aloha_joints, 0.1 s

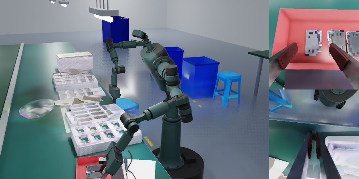R joints 26 87 137 100 77 -48 87, 505 -144 30, 1 0 -100, -29 96 0, 6. L joints -22 6 9 -69 -106 44 19, 640 820 77, 54 1 -84, 3 -100 0, 60. Base. Head 11 62. Camera 637 1837 871, -14 -93 -34, -99 15 0
[-0.380, 0.101, 0.153, -1.210, -1.849, 0.762, 0.338, 0.70, 0.454, 1.527, 2.385, 1.745, 1.341, -0.838, 1.520, 0.07, 0.000, 0.000, 0.000, 0.193, 1.082]

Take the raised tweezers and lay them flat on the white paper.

[-0.380, 0.101, 0.153, -1.210, -1.849, 0.762, 0.338, 0.70, 0.479, 1.520, 2.398, 1.770, 1.359, -0.850, 1.520, 0.00, 0.000, 0.000, 0.000, 0.193, 1.082]
